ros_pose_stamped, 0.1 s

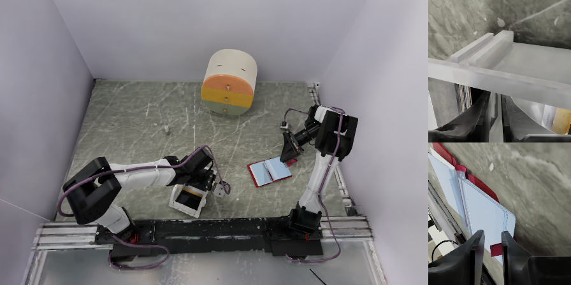R 291 -312 21, -25 76 -61, 18 -58 -80, 18. L 194 33 41, 16 -47 -87, -86 37 -36, 8. Camera -175 35 938, 51 -5 -86, -3 -100 4
right_pose: {position: {x: 0.2909, y: -0.3116, z: 0.0205}, orientation: {x: -0.885, y: -0.137, z: 0.073, w: 0.438}}
right_gripper: {position: 0.0184}
left_pose: {position: {x: 0.1937, y: 0.0330, z: 0.0412}, orientation: {x: 0.503, y: -0.826, z: 0.250, w: 0.055}}
left_gripper: {position: 0.0077}

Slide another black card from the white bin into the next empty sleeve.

right_pose: {position: {x: 0.2909, y: -0.3115, z: 0.0206}, orientation: {x: -0.886, y: -0.136, z: 0.073, w: 0.438}}
right_gripper: {position: 0.0195}
left_pose: {position: {x: 0.1971, y: 0.0294, z: 0.0442}, orientation: {x: 0.500, y: -0.824, z: 0.261, w: 0.052}}
left_gripper: {position: 0.0088}
